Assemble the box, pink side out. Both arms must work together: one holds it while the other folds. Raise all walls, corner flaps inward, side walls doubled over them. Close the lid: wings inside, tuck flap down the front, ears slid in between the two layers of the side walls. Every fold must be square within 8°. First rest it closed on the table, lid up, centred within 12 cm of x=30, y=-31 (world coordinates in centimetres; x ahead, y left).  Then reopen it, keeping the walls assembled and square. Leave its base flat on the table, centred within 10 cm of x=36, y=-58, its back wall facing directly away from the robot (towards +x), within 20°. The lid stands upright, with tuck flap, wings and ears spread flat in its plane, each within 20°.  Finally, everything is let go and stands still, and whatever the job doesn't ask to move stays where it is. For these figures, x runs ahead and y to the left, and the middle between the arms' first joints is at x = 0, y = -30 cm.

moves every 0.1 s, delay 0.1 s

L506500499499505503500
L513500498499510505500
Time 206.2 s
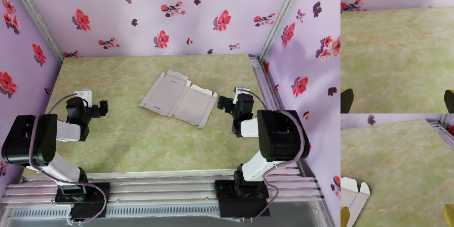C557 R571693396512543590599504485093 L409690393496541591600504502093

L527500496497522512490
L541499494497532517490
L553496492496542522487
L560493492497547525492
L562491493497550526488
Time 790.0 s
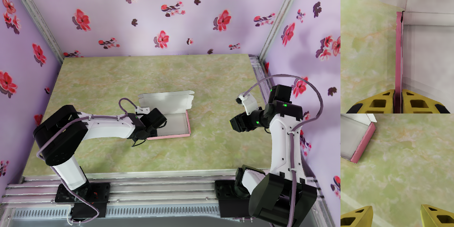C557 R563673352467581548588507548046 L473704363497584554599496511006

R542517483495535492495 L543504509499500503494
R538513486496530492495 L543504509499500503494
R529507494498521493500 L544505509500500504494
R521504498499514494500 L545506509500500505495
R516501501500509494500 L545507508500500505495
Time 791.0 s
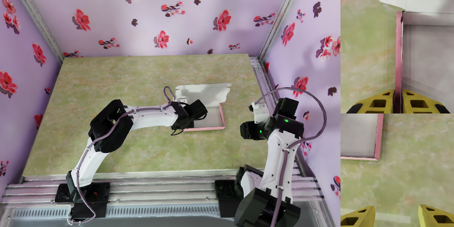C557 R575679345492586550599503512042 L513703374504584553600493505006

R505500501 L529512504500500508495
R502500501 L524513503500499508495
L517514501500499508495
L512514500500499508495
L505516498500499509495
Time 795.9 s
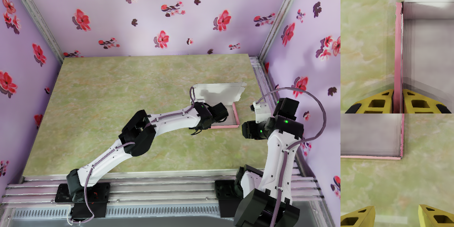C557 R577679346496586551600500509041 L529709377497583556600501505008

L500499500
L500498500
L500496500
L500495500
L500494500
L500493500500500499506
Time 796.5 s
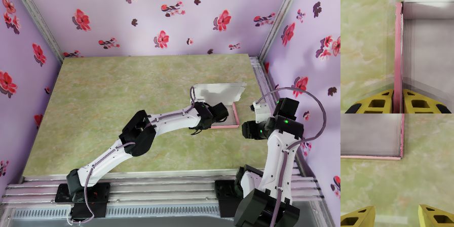C557 R577679346496586551600500509041 L529709377496583556600501505008

L500492500500500499506
L501491500500500498511
L502491500500500498508
L503490500500500497518
L505490500500500496514
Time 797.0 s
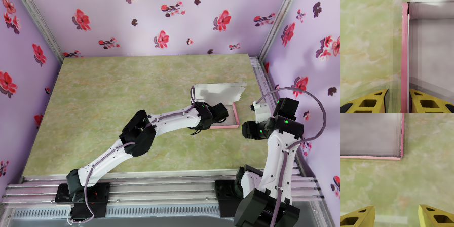C557 R577679346496586551600500509041 L527709376493583556600505505023

L508490500500501495519
L511490500499501493512
L512490500499501492510
L513491500499501492500
L513491499499501492500
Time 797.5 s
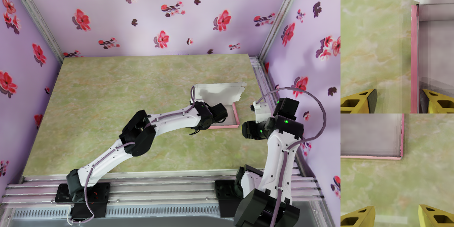C557 R577679346496586551600500509041 L525708377490582556600508506046

L514491499499501492500
L514491499499501492500
L513490500499501492500
L512491500499501493500
L511491500500501493500
L510491500500501494500
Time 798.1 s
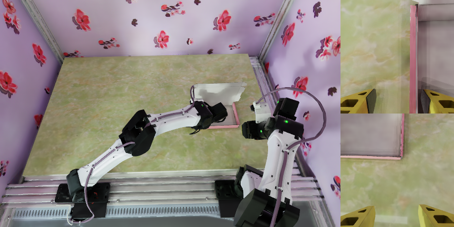C557 R577679346496586551600500509041 L526708377492583555600506506047

L506491501501500496500
L502491502
L499491502
L499491502
L498491502
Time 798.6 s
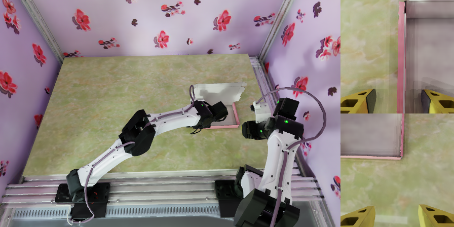C557 R577679346496586551600500509041 L528709376496584554600501505047

L498491502
L498491502
L498492502
L498492502
L499492502
L499493502
L499496502
L498498502
L498498502
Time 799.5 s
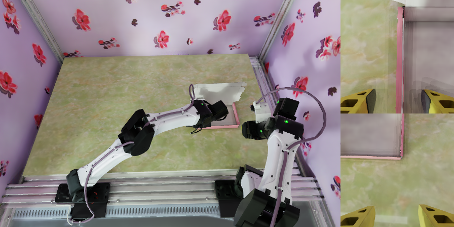C557 R577679346496586551600500509041 L529707377497584554600500505047

L498498502
L498498501
L499499501
hold
hold
hold
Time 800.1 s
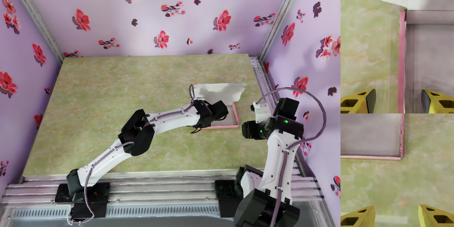C557 R577679346496586551600500509041 L528707377496583555600501505047

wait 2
L501497499
L501495499
L501489497
L502484496
L502479495
L501476495
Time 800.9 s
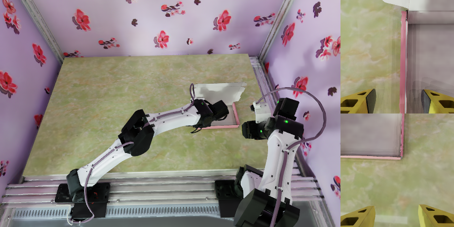C557 R577679346496586551600500509041 L528705376496584555600502505047

L500475494
L498475493
L496478487
L494480482
L492482475
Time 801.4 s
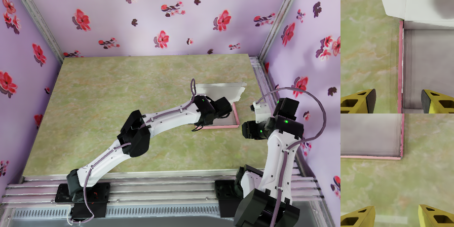C557 R577679346496586551600500509041 L529695373497583556600500505047

L489487471
L487492469
L487495469
L486495470
L486494470
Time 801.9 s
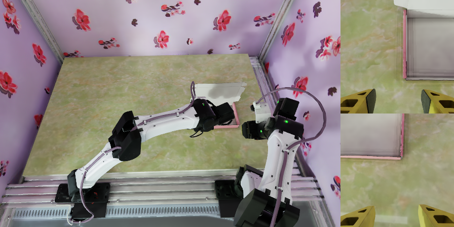C557 R577679346496586551600500509041 L526687362499583556600499504047

L487495474
L487496478
L488501486499499503500
L489505492499499504500
L491508497499499504500
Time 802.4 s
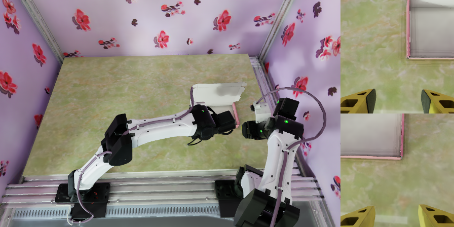C557 R577679346496586551600500509041 L524681352500583556600497504047

L492509498499499504500
L493509498499499504500
L493509498499500504500
L494509499499500504500
L494509499499500504500
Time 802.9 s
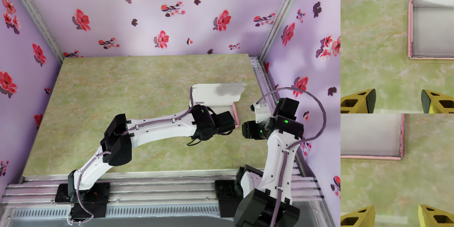C557 R577679346496586551600500509041 L524681352499583556600498505047

L495508499499500503500
L496507499
L498505500
L500502500
hold
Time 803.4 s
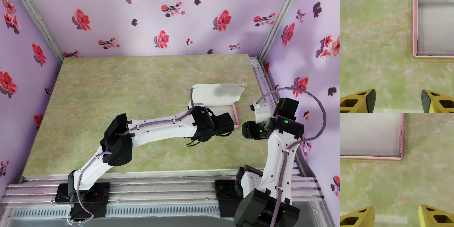C557 R577679346496586551600500509041 L522683352497583555600501505047

hold
L501503504
L502504507
L505508515500500501500
L509512521499501502500
L511516530
L510524534498501504500
L508529533497502506500
L510528531497502506500
L510527528497503505500
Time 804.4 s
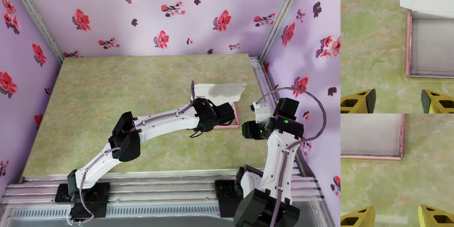C557 R577679346496586551600500509041 L526685363496583556600500507047

L509527527496503505500
L505530522496503506500
L503532518496503505500
L496536509495503507500
L497536506495503505500
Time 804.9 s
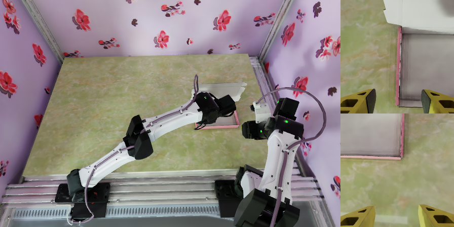C557 R577679346496586551600500509041 L529690373495582557600502506047

L500537505496502503500
L504534508497502500500
L510523511499501495500
L511520512500501494500
L510517510499501495500
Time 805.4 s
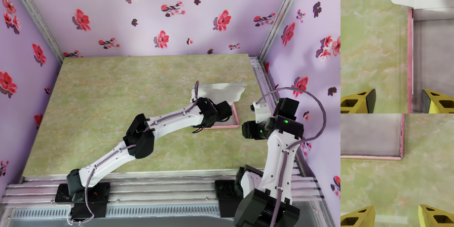C557 R577679346496586551600500509041 L526702373488583554599511505047

L509514508499502495500
L510509507499502495500
L508509505499501496500
L509503505499501495500
L508503505499501495500
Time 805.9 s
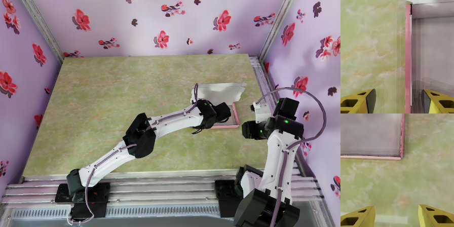C557 R577679346496586551600500509041 L527705375489583554599510505047

L508503505499501495500
L507503505499501496500
L506503503498501497500
L504502502
L504502501
L504502500
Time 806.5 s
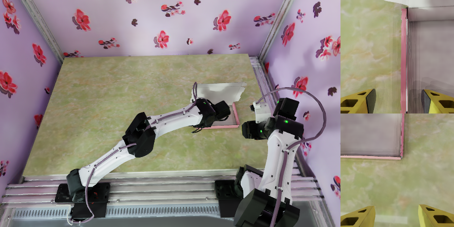C557 R577679346496586551600500509041 L528705376492584553600507504047

L503502500
L502503500
L500506499
L498508498
L496510498
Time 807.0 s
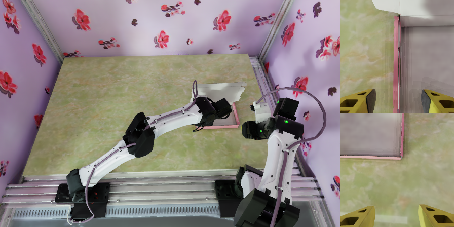C557 R577679346496586551600500509041 L529703376495584554600504504047

L496508498
L497505498
L498502499
L498501499
L498501499
L498501499
L498501499
hold
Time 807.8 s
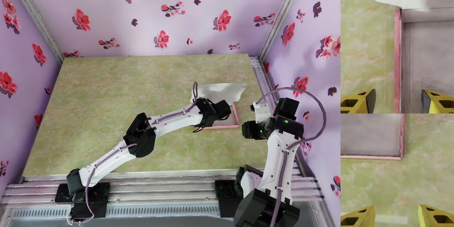C557 R577679346496586551600500509041 L529706376493584553600506504047

L501498500
L501497501
L501497501
L501497501
L501497500501500499493
L501497500501500499493
L501497500
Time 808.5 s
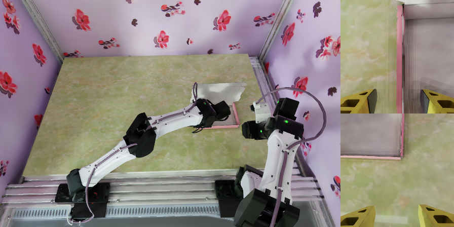C557 R577679346496586551600500509041 L528707376492585553600507504043

L502494502
L503493502
L502493502
L502493501501500498487
L501493501501500499487
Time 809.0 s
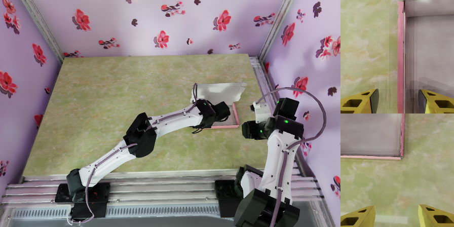C557 R577679346496586551600500509041 L528708376492585553600507504035

L501493501501500499493
L500493501
L500493501
L500493501
L501495501501500499487
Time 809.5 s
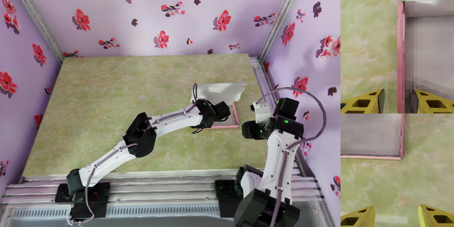C557 R577679346496586551600500509041 L528707376492585553600507504029

L500498500500500500487
L500500500500500500493
hold
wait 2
L500501500500500501492
L500501500500500501492
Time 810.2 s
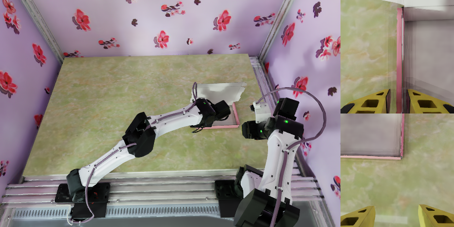C557 R577679346496586551600500509041 L528706376493584553600506504015

hold
hold
L499503500
L498504500
L497506499
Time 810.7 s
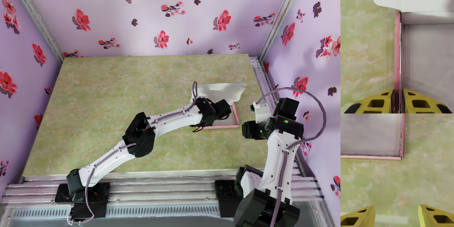C557 R577679346496586551600500509041 L529704376494584554600504504009

L497506499
L497507499
L497507499
L498507499
L498507500500500501491
